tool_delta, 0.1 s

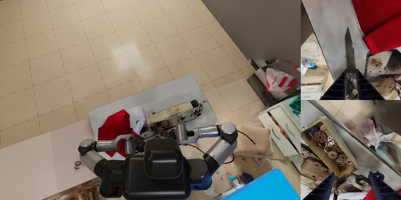R 129 1240 191, -15 99 6, -42 -1 -91, 65. L -59 1285 155, 24 97 10, -35 -1 94, 19. Camera 1340, -1 92 39, 100 1 0

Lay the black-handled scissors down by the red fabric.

R509479506496496478517 L514499526500500499481
